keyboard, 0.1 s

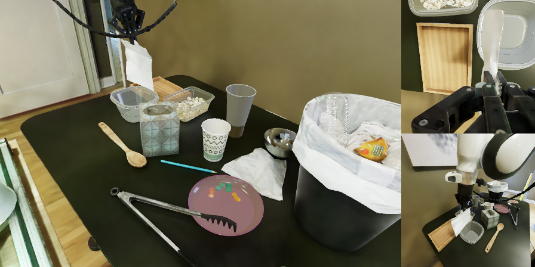R -221 230 890, 15 98 13, -70 20 -69, 9. Camera 504, 3 57 82, 100 -5 0

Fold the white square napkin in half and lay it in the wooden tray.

> d2 f1 w7 x9
